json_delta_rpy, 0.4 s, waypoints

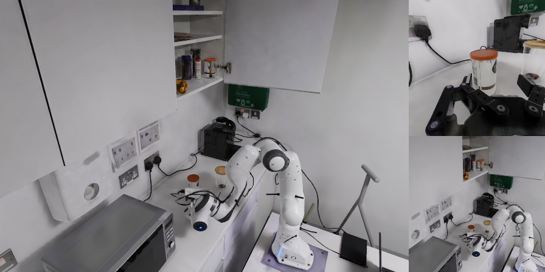R 546 65 105, 58 -81 -11, -82 -57 -7, 88. Camera -147 1131 1071, 46 -77 -43, -86 -51 0

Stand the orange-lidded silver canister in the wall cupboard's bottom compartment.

{"arm": {"position": {"x": 47.5, "y": -41.7, "z": -15.0}, "rotation": {"roll": -4.6, "pitch": 2.1, "yaw": 3.9}}}
